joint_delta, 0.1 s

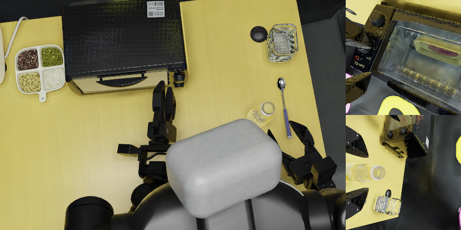R joints 80 -29 -9 -139 -16 -12 -3, 215 -242 212, 88 23 -42, 26 -97 0, 59. L joints 27 15 -35 -112 116 -22 -18, 378 56 168, 98 -19 -12, 18 37 91, 47. Camera 82 71 1339, 18 -2 -98, -12 -99 0

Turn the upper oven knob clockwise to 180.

R500500500500500500500501 L474493470540570503426499
